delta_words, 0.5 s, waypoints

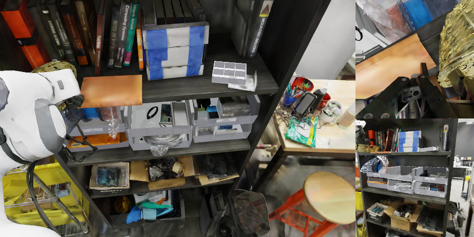R -325 497 511, -6 69 72, -88 -37 29, 36. Camera 1053, 1 77 63, 100 -1 0

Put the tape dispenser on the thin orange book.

R left 5 up 28 near 18 tipaway 1 ccw 1 open 3
